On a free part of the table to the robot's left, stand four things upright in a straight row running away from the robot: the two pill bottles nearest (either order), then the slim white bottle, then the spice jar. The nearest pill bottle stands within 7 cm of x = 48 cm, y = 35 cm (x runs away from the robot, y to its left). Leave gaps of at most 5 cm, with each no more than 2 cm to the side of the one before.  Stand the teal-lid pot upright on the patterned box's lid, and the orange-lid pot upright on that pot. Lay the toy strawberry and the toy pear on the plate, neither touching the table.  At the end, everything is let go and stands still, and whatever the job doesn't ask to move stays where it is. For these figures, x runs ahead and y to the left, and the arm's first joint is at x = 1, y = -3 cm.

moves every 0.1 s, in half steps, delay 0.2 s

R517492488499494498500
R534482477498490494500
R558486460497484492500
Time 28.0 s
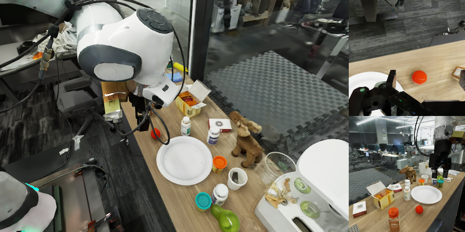C546 R471611352473594519472473592083e389500291

R573492448497480491500
R581504441497476491500
R584512438495476493500
R586518439495476493500
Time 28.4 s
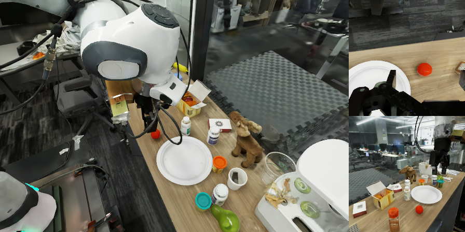C546 R479609346477596517464476590083e392501291

R588522443495476491500
R588524444495474491500
R591526446494474489500
R593526445496474489500
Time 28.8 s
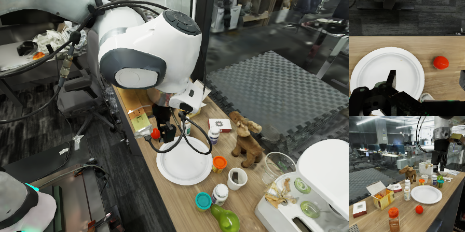C546 R490612337479597513453479586083e398501293

R595528444495476487500
R594528442495476487500
R592530443495476487500
R593530445496476489500
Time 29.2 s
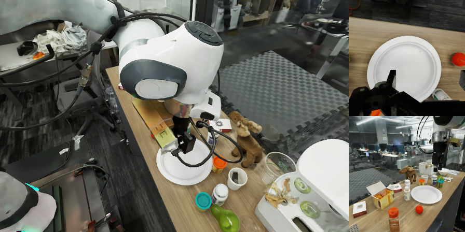C546 R502616330483598509443483580083e406503296

R593532445496474489500
R593534445495474487500
R592536443493474488500
R590538444493476488500
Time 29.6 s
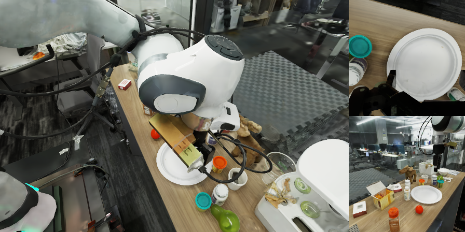C546 R514620322488599506434487574083e413505297

R591538446495476487500
R589542446495476487500
R583544448496476489500
R565536462495480491500
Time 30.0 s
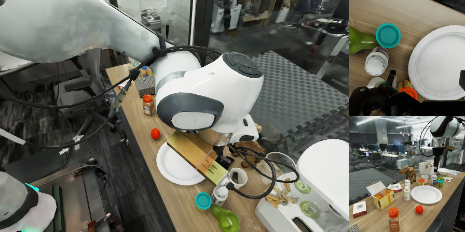C546 R525625314493600503426492567083e421509299

R557534469495482493500
R549532476497484492500
R545530477497486492500
R541528477497486492500
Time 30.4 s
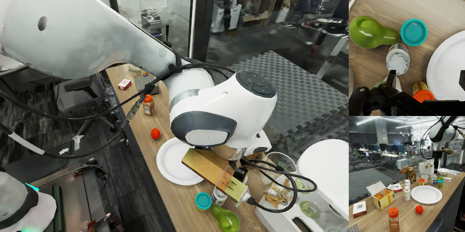C546 R532631309496600501421496561083e427512300

R532520482498490494500
R525518487498492494500
R522516490499494496500
R518518491499494496500
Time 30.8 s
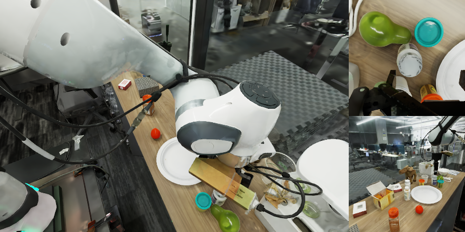C546 R536635307498600500418498558083e431514300

R518520491501494496500
R518520491501494496500
R518520491501494496500
R515514495501496496500
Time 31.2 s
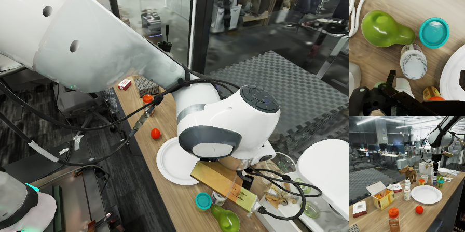C546 R537637306498600500418499557083e432515301

R514508497
R513502500
R511500500
R511500500
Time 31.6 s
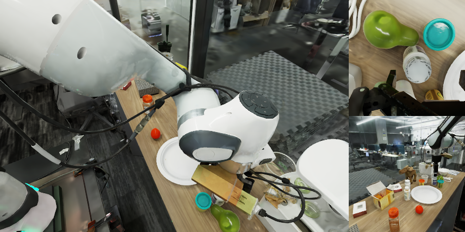C546 R537639306499600499417499556083e433516301

R508500499
R506502500
R504502501
hold
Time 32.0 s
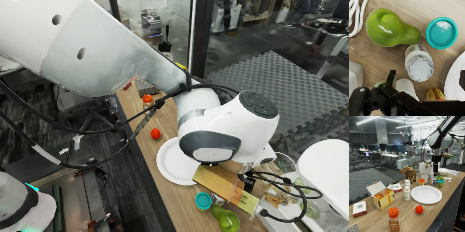C546 R538639305500600500417500555083e433516300

hold
hold
hold
hold
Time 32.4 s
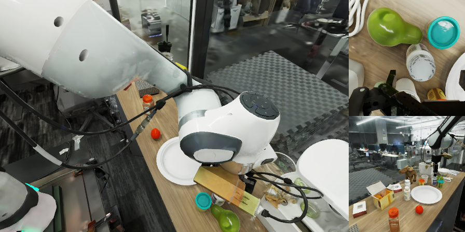C546 R539639306500600500416500555083e434517300

R502508499
R504516499
R508520497
R506518498
R504518501
R503518501
R503518503
